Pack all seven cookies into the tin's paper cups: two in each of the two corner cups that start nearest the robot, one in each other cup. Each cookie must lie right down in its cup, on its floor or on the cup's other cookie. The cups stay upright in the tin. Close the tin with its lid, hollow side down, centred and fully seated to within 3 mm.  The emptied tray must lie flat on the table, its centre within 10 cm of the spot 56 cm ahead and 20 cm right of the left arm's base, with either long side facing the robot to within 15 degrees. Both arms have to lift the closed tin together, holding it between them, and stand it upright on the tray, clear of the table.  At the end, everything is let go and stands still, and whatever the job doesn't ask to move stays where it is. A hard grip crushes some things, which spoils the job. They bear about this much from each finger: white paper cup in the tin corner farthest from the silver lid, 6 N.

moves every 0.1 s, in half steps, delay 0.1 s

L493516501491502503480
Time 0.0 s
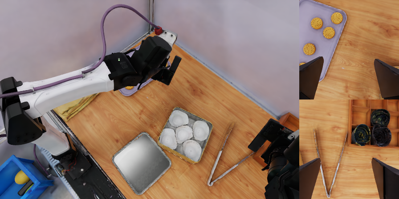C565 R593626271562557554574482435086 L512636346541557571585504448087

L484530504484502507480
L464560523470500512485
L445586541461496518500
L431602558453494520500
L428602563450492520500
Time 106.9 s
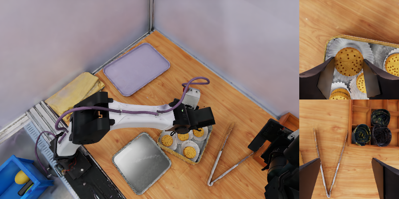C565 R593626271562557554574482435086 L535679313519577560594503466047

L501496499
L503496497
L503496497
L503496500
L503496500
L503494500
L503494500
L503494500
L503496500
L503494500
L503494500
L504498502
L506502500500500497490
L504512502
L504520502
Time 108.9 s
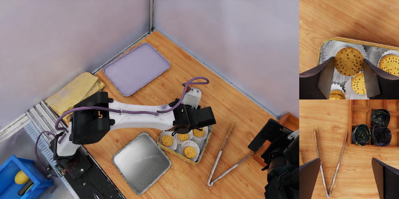C565 R593626271562557554574482435086 L538679313523576560594499466047

L484536498498500507490
L484532498498500507490
L484532498498498507490
L484532498498500507490
L484532498498500507490
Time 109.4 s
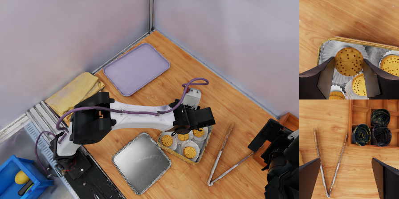C565 R593626271562557554574482435086 L537681313522577560594499466047

L484528498500500506490
L492518500
L499506501
L504498502
L501496501
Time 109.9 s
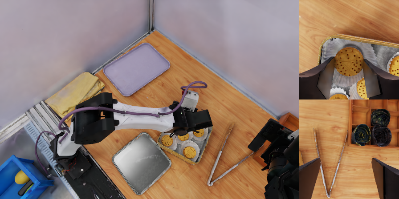C565 R593626271562557554574482435086 L535685312520578560594502466047

hold
hold
hold
hold
L499498501501498501514
L499498501501500501506
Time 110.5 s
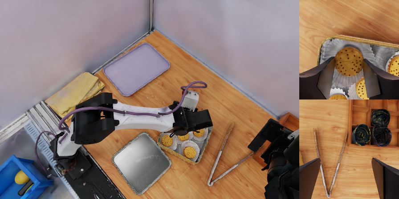C565 R593626271562557554574482435086 L536685312521577560594501466047

L499466501500500500500
L499434501501500499500
L496398501500502500500
L497360500500506500500
L477364531497524503500
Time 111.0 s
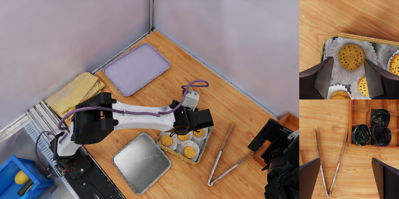C565 R593626271562557554574482435086 L535682312518578559594504466053

L452384560494542506500
L414434596490552515500
L396480614488556522500
L391518612487560527500
L397534604485562528500
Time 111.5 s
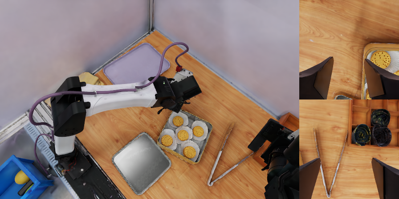C565 R593626271562557554574482435086 L520670329520583552586511450053

L404528597485562522500
L411512598488558517500
L429504587491550511500
L440502574493540507500
L468500547494530503500
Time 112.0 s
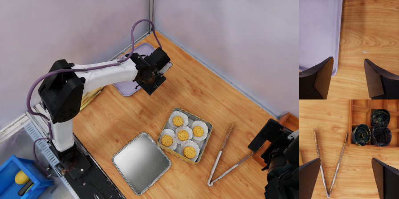C565 R593626271562557554574482435086 L497678351515591539569519430053

L487502529494520500500
L504502513496514498500
L513500505496510496500
L517496500497508494500
L518492502499504493500
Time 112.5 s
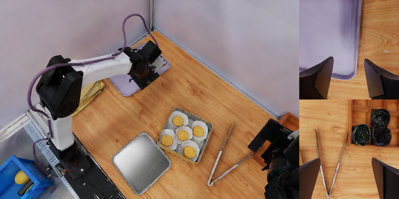C565 R593626271562557554574482435086 L491679356515592536562520424053

L517492503499504493500
L517492503499502493500
L517492503499502493500
L513492505
L510494504
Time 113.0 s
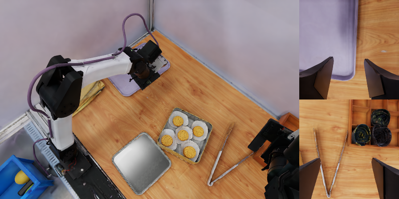C565 R593626271562557554574482435086 L492679355517592534561518423053

L504496502
hold
hold
hold
L506510506503500500481
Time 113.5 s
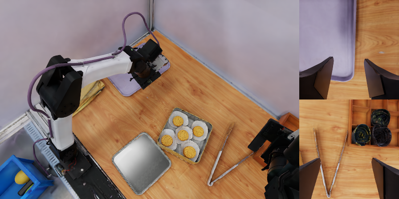C565 R593626271562557554574482435086 L494678356519592534561517422053

L512518510504498499481
L514538512504498496486
L515554510
L510556504504498499500
L499560493500498503500
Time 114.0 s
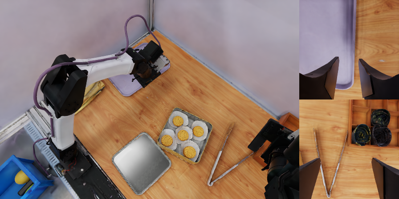C565 R593626271562557554574482435086 L496682358520591536561517423034

L490552487497498506500
L486540486496498504500
L489528486
L489522486
L489518486
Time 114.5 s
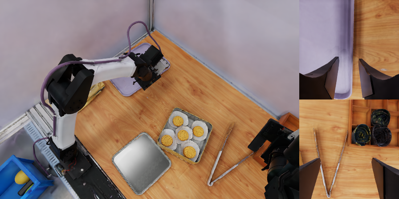C565 R593626271562557554574482435086 L496688358520591535561517423034

L489518486
L489518486
L489518486
L488516487
L493508493
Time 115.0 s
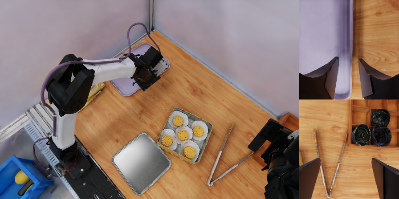C565 R593626271562557554574482435086 L495689357519592534561517423034

hold
hold
hold
L500500497500500500466
L500500497500500500466
L500500497500500500478
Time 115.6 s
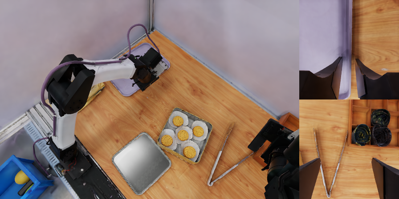C565 R593626271562557554574482435086 L495690357518592534561517423014

hold
L499500499
L497500497500500503500
L490490496501498507496
L483480494504498513496
L485448490509496519496
L488418487514496523496
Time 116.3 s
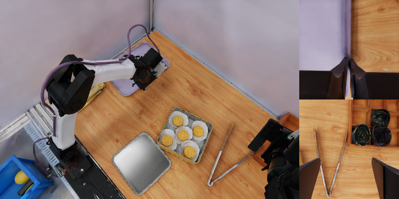C565 R593626271562557554574482435086 L494690356516592535561519423004

L540406470514508514496
L593400458514518503497
L622416442511548495498
L626434438514570492498
L593460444510584496498
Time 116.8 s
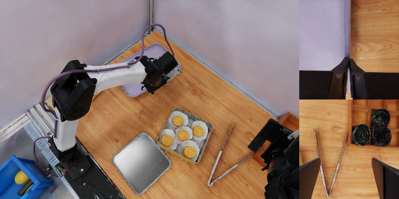C565 R593626271562557554574482435086 L506681347516592537550525417003

L572468456510590496498
L559468472510592493498
L552466473510594493498
L556456480510596490498
L563448484510598488498
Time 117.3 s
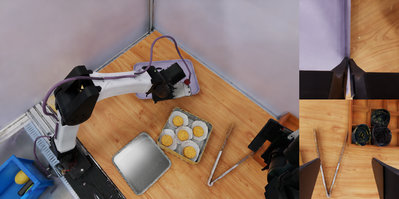C565 R593626271562557554574482435086 L514683336528593522504521402003

L570448489507600485498
L574450493506598486498
L589450498503596486498
L600462501502592487498
L608494497499580493498
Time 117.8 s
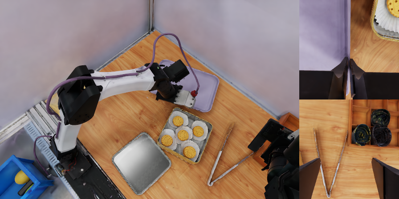C565 R593626271562557554574482435086 L524680334539592503456521413003

L608518491494568497498
L581532489492544500498
L553538486489526503498
L523524484489516503497
L509520480486510503497
